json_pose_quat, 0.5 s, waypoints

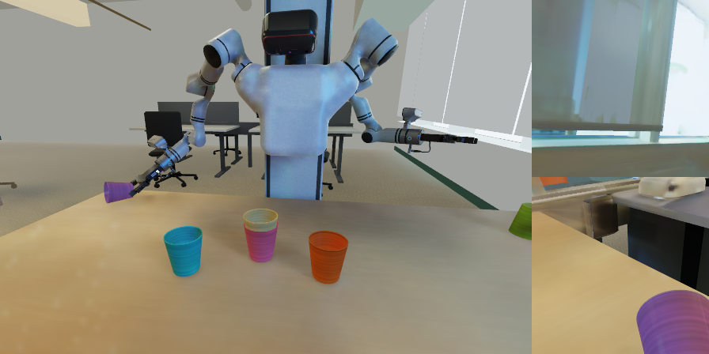R 34 -594 34, 66 -53 -53, -62 -78 1, 58. L -53 553 232, 62 78 2, 77 -62 14, 63. Camera 835 38 341, -95 -15 -28, -15 99 0
{"right": {"position": [0.034, -0.594, 0.034], "rotation": [0.162, 0.827, -0.287, 0.456], "gripper": 0.058}, "left": {"position": [-0.053, 0.553, 0.232], "rotation": [0.264, -0.607, -0.347, -0.664], "gripper": 0.063}}

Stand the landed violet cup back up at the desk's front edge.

{"right": {"position": [0.033, -0.598, 0.058], "rotation": [0.160, 0.825, -0.288, 0.460], "gripper": 0.045}, "left": {"rotation": [0.264, -0.608, -0.347, -0.664], "gripper": 0.064}}
